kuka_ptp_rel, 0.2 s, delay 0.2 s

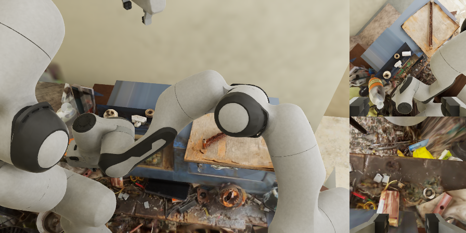R joints 35 45 43 -99 -47 129 -39, 221 327 155, 12 3 -99, -7 100 2, 39. L joints -16 -24 -5 -89 -2 64 70, 313 168 717, 0 0 -100, -73 -68 0, 78. Camera -385 -14 1090, 69 9 -72, 13 -99 0

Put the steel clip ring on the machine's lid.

R: PTP_REL {A1 1.88, A2 2.78, A3 -0.71, A4 3.28, A5 -0.57, A6 -0.55, A7 -0.03}
R: GRIP(39.1)
L: GRIP(78.0)
